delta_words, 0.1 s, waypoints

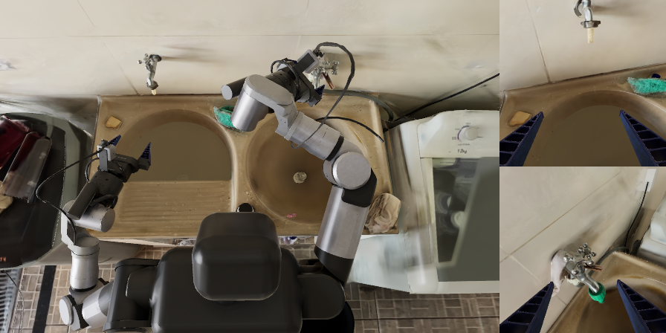R 188 769 515, 65 44 62, 63 14 -76, 84. L -369 940 379, 24 28 93, 97 -2 -25, 103. Camera 1128, 1 95 30, 100 -1 0

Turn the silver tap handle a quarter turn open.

R left 1 up 2 away 3 cw 3 tipleft 1 close 1
